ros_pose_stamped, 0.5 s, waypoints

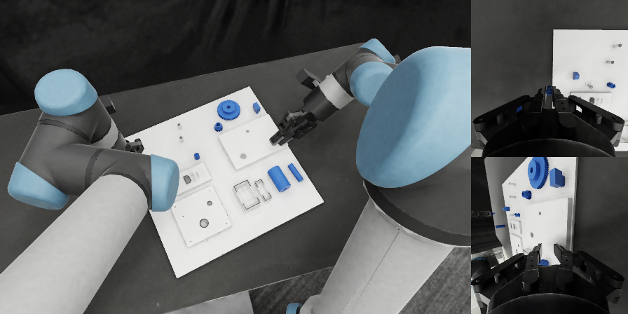R 509 -231 44, -14 73 -67, 13 -66 -74, 26. L 512 147 92, 1 0 -100, 19 -98 0, 11. Camera 161 -8 774, 41 -13 -90, -28 -96 0
right_pose: {position: {x: 0.5092, y: -0.2305, z: 0.0445}, orientation: {x: -0.909, y: -0.087, z: 0.037, w: 0.406}}
right_gripper: {position: 0.0260}
left_pose: {position: {x: 0.5118, y: 0.1470, z: 0.0924}, orientation: {x: -0.996, y: -0.093, z: -0.003, w: 0.002}}
left_gripper: {position: 0.0115}

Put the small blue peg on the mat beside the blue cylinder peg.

right_pose: {position: {x: 0.5093, y: -0.2307, z: 0.0443}, orientation: {x: -0.909, y: -0.087, z: 0.036, w: 0.406}}
right_gripper: {position: 0.0262}
left_pose: {position: {x: 0.4629, y: 0.2230, z: 0.0881}, orientation: {x: -0.996, y: -0.093, z: -0.002, w: 0.002}}
left_gripper: {position: 0.0000}
